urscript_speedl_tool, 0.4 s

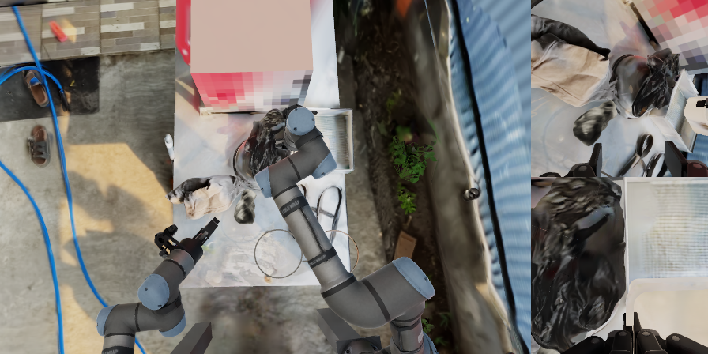R 98 1288 317, 0 100 -1, 100 0 -3, 3. L -169 1197 46, 35 74 57, 58 -65 49, 61. Camera 1468, 0 99 17, 100 0 0

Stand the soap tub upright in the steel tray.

speedl(in_tool([0.073, 0.058, 0.171, 0.00, 0.00, 0.00]), a=5) # right
rq_move(255) # right
speedl(in_tool([-0.043, 0.024, 0.222, -0.14, -0.03, -0.25]), a=5) # left
rq_move(97) # left
